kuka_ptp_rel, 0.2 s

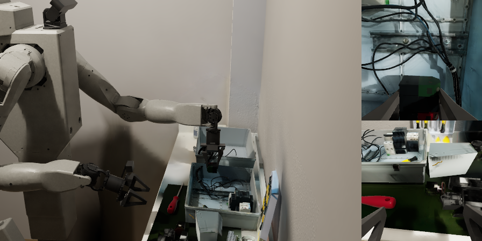R joints 30 -3 -2 124 -5 -25 1, 450 -240 132, 93 2 -36, 1 -100 -2, 90. L joints 43 13 -38 -65 -44 25 89, 694 34 123, -1 -26 -97, -100 3 0, 40. Torso joints -193. Base. Camera 658 -1539 897, -6 94 -34, 100 6 0

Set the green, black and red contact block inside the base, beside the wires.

R: GRIP(89.3)
L: PTP_REL {A1 -0.48, A2 -0.08, A3 0.16, A4 0.99, A5 0.00, A6 -0.97, A7 -1.95}
L: GRIP(33.7)
